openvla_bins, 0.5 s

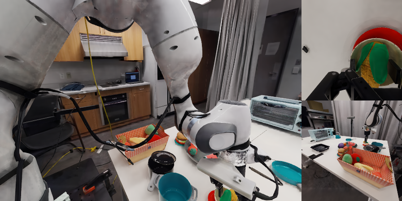R 270 338 417, 12 97 21, -61 -9 78, 52. Camera 486, -3 -96 -28

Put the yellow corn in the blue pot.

128 128 128 128 128 128 157
